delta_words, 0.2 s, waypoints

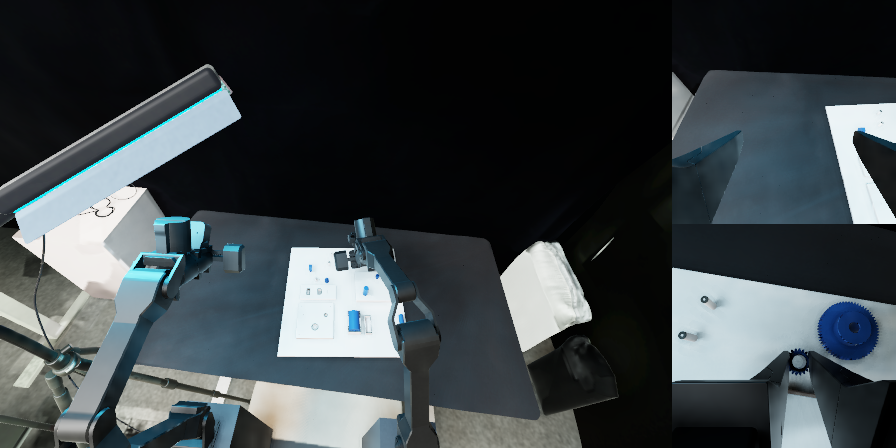R 93 804 547, -6 87 50, 99 -3 17, 12. L -290 573 419, 5 63 78, 100 0 -6, 86. Camera 861, 1 75 66, 100 -1 0

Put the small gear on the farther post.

R left 10 up 10 away 4 ccw 1 tipright 1 close 12 L right 0 tipaway 0
